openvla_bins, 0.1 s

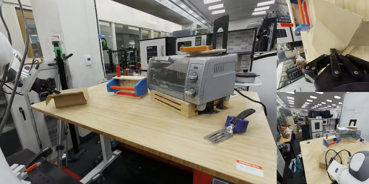R -485 2 873, 64 38 67, -39 91 -14, 0. Camera 299, -7 -96 -28

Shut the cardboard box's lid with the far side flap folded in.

128 128 128 127 128 127 1
